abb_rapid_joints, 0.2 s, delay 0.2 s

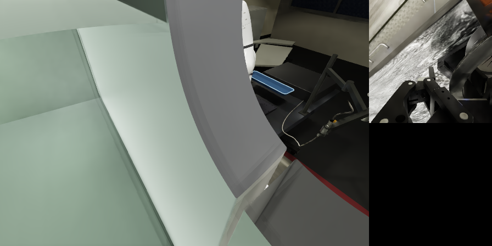R joints -55 19 19 -131 -58 167 63, 503 -326 278, 25 -30 -92, 74 67 -2, 57. Camera 886 615 957, -45 -61 -66, -80 60 0
MoveAbsJ [-55.4,19.0,19.0,-131.0,-57.8,167.1,62.9], vmax, fine, tool0;
g_MoveTo 56.8;

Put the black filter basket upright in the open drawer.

MoveAbsJ [-54.9,19.0,18.5,-131.1,-58.0,168.4,63.2], vmax, fine, tool0;
g_MoveTo 57.1;
